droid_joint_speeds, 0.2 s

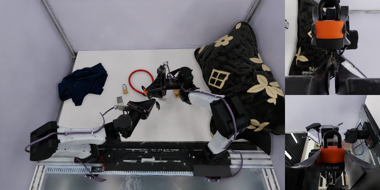R joints 26 97 51 44 -66 89, 264 14 258, -5 100 -1, -1 -1 -100, 42. L joints -71 66 27 39 -44 -90, 208 -4 262, 90 -44 -1, 1 -1 100, 7. Camera -163 2 965, 50 5 -87, 2 -100 -4

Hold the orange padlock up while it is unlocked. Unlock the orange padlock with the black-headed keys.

[0.00, 0.00, 0.00, 0.00, 0.00, 0.00, 1.00, -0.01, 0.00, 0.00, -0.01, -0.01, 0.00, 1.00]
